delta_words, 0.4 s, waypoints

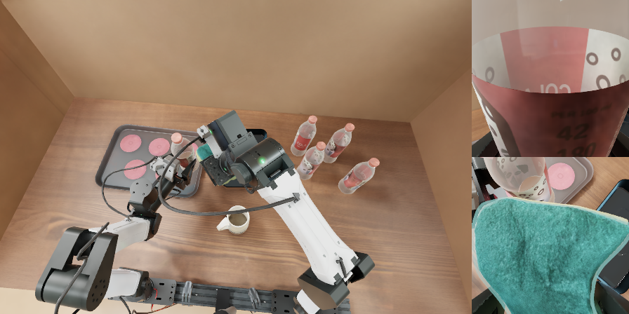R -35 566 291, -35 84 41, 78 2 63, 59. L -150 694 374, 49 2 87, 87 5 -49, 62. Camera 895, 2 88 48, 100 -2 0

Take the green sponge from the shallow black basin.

R right 12 up 35 away 9 tipaway 5 cw 3 tipleft 3 close 29 L left 57 down 44 away 28 tipnear 7 ccw 10 close 13
